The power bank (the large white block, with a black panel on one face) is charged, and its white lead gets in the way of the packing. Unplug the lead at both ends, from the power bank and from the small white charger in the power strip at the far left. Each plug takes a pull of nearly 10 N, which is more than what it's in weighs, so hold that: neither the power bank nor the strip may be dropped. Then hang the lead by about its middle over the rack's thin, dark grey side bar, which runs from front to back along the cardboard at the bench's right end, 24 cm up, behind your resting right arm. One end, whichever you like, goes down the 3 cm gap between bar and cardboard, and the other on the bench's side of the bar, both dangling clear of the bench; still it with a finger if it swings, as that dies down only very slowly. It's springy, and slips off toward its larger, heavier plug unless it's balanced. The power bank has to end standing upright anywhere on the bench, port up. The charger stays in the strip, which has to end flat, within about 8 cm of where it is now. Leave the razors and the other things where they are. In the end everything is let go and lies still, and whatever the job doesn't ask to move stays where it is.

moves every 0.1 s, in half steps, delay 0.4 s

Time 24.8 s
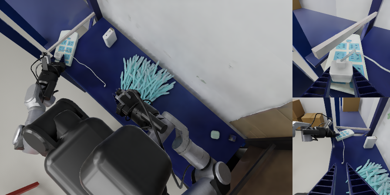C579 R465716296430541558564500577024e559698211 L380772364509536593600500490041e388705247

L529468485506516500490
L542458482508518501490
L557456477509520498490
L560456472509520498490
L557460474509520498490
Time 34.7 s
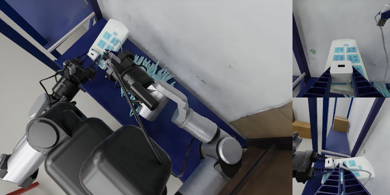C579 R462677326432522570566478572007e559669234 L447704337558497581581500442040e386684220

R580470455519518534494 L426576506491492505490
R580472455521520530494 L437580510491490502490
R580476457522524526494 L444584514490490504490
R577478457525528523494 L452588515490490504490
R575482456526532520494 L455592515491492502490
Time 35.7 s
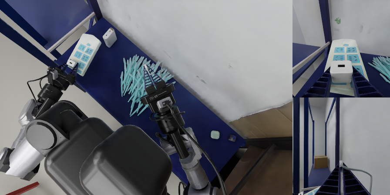C579 R501660305462459583591497541007e551711188 L411742342544513589590500456040e385690226

R593478446522540507494 L448556532494488502490
R593476443521542503494 L451538538497490500490
R592476444518542500494 L450528540500490500490
R598474442519544497494 L453520538500490500490
R601472439517546496494 L458518534500492500490
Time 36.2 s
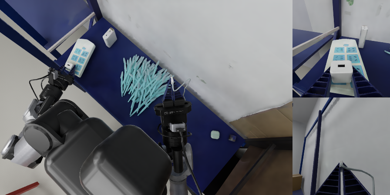C579 R523654292493438578600499508007e530719172 L400761346536520591593499464040e385698237

R599476440516544497494 L470516526
R596476440514542498494 L476514521500496500490
R593480443513538499494 L482512513
R591482443511534501494 L489510509
R590486445507528505494e504502510 L494506505
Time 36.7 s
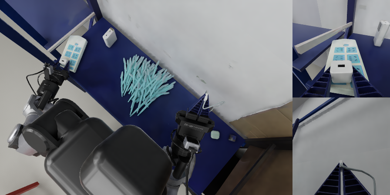C579 R547645276519424562595499469007e515720169 L389768355529520594596499471040e386703247

R589484444504524507494e511502504 L494506502
R579484445501516507494 L496504501
R576488444501512510494 L496504501
R570492447498508513494 L494504500
R566494451496506514494 L494504500
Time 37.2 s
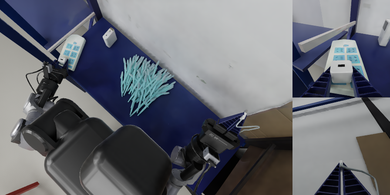C579 R571640261538419546582505442007e510721174 L387770358528520594596499472040e387704252

R555496457495504512494 L496504501
R547498462496502511494 L497504500
R536498469497502508494
R532498475498502507494
R521498484
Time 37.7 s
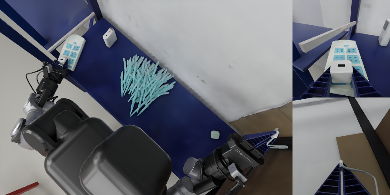C579 R590638249549425544576513437007e512721173 L386770358528520594596499472040e387704252

R512498490498500501494
R507500496
hold
hold
hold
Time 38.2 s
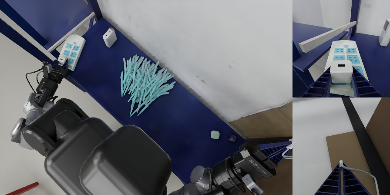C579 R597637243554429545575517436007e514721172 L386770358528520594596499472040e387704252

hold
hold
hold
hold
hold
hold
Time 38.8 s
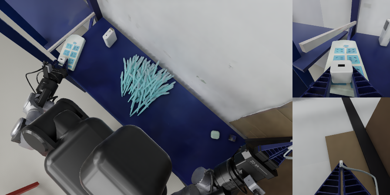C579 R598637242554429545575517436007e514721172 L386770358528520594596499472040e387704253

R506502498
R510502496
R522500492501502502494 L499502498498500501522
R532500488 L499502498498500501522
R542502485 L497496487500500500522
R545502482 L499488480502500499507
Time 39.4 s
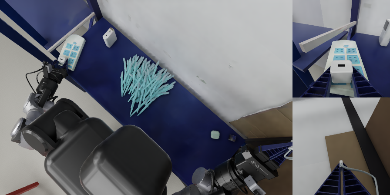C579 R599637242554429545575517436007e515721171 L386770358528520594596499472040e387704252

R547502481500502500494 L493482461
R545502482 L488474450
R541508486501502502494 L496468443496502501500
R538514488 L510464444493504504500
R529526494503502503494 L536458450487510506500
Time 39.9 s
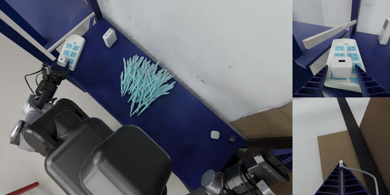C579 R608637238555429544574518436007e522720169 L385770355527521594596499472064e386703249

R520536499 L557458456481512509500
R514548507504502502494 L568454465479512510500
R511554506504502502494 L567456471481512509500
R512562508508500503494 L552466481488510505500
R515566508511500504494 L535478485493508504500
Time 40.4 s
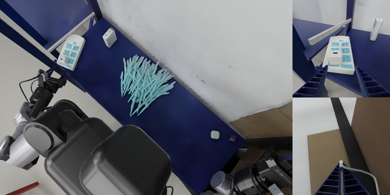C579 R617640235556429542573520435007e528718166 L387763341529530591595500470064e381691234

R519574510515502505494 L518490493496504501500
R519578510520502504494 L509494498
R520582511522502504494e523502530 L503498500
R522584513522502504494e530500535 L504498502
R512580514515500505494 L504496502
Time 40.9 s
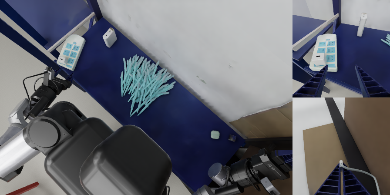C579 R620654236558426534572527436007e528718167 L399755335533543584593501463064e376677228

R501578510511498506494 L504496502
R478572506501494507494 L503498500
R460568506492492509494
R443566499485492510494
R432560498481488511494e456490427
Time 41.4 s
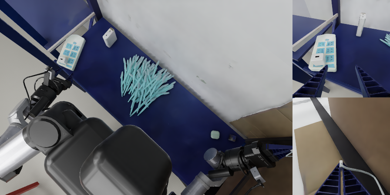C579 R624673237561423519570541442007e531719173 L399755335533543584593500463064e376676228

R429562495479488513494e457482420
R426562498478488511494
R428562499479488513494
R428562496479488513494
R429562495478488511494
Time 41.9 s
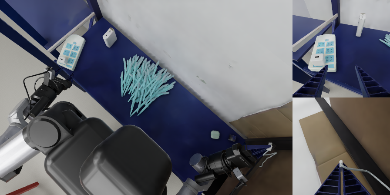C579 R612690238565431531571541443007e522718165 L399755335533543584593500463064e376676228

R434562494478488511494
R450560491474494509494
R463560487471498506494
R481558482468502506494
R496560477463506506494
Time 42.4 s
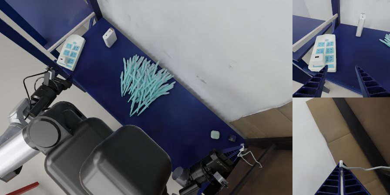C579 R594706237567446551573538443007e511713150 L399755335534543584593500463064e376676228

R503556473463508503494
R506556471463510503494
R508554472463510503494
R506552473464510505494
R508554472464510505494
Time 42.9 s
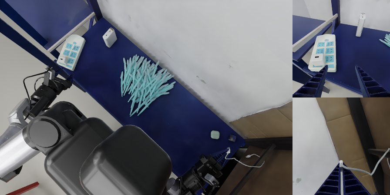C579 R588722233571467563570524433007e504706142 L399755335534543584593500463064e376676228

R506556471463510503494
R506550473467508502494
R506544476470506502494e480498507
R504530483480506501494
R501518489489504502494
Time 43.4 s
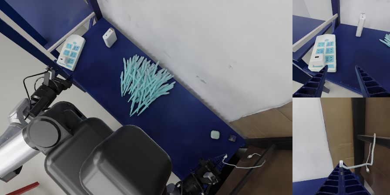C579 R590737226577492563564501423007e496703140 L399755335534543584593500463064e376676228

R500508494494502500494
hold
hold
hold
hold
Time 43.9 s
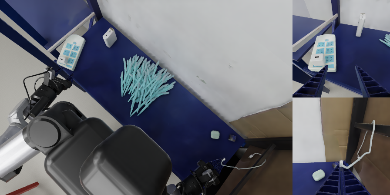C579 R591746222580505560560487421007e491703143 L399755335534543584593500463064e376676228

R503506500496500501494
R506508500494500502494
R514508501489500502494
R521512503486500502494
R520508501490500501514
